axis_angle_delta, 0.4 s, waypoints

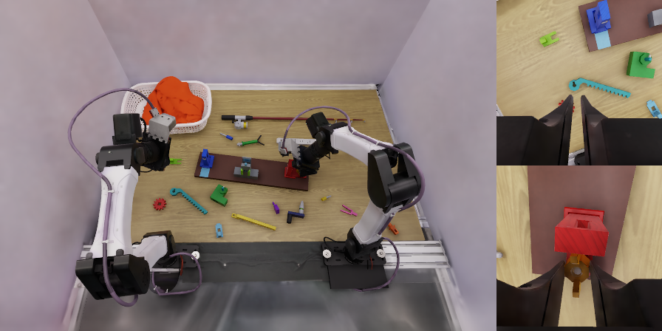R 296 -159 45, -1 48 -88, 100 -4 -4, 28. L 250 293 211, 59 -25 -77, -40 -92 0, 10. Camera -183 49 938, 49 -1 -87, -1 -100 1

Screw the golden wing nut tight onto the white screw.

right position: 0.3 -0.3 -0.4; rotation: 0.00 0.01 -1.00 25.4; gripper: 0.0
left position: 0.0 0.0 0.0; gripper: 1.0
